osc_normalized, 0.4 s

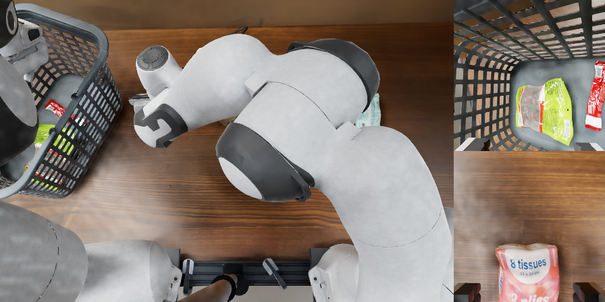R 434 193 37, 0 0 -100, 7 -100 0, 68. L 397 521 254, -43 20 -88, 81 -35 -48, 59. Camera 26 26 902, 32 2 -95, 0 -100 -2

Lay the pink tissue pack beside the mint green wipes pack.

[-0.003, -0.002, -0.060, 0.000, 0.000, 0.000, -0.76, 0.001, 0.002, -0.001, 0.001, -0.005, 0.003, -0.52]
